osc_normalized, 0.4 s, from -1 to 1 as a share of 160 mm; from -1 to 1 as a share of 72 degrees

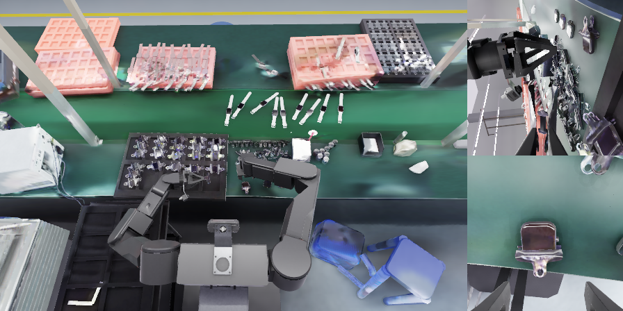R 455 -83 91, -12 -3 -99, 16 -99 1, 54. L 423 145 140, 17 -97 -18, -3 18 -98, 8. Camera -86 -47 1352, 47 3 -88, 2 -100 -2

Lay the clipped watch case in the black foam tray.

[-0.001, 0.001, -0.118, 0.001, -0.002, 0.001, -0.10, -0.008, -0.002, 0.002, 0.000, 0.000, 0.000, 1.00]
